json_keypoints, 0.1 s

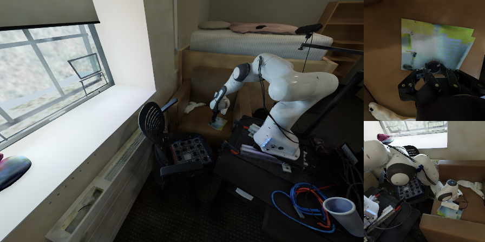R 450 -398 -284, 0 0 -100, -12 99 0, 45. Camera 117 684 618, 44 -63 -65, -82 -57 0
{"arm": {"points": [450.3, -398.1, -163.8, 454.1, -430.3, -283.9, 446.2, -365.6, -283.8]}}

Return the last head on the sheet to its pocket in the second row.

{"arm": {"points": [449.7, -395.9, -138.8, 452.4, -418.6, -258.8, 446.8, -372.9, -258.8]}}
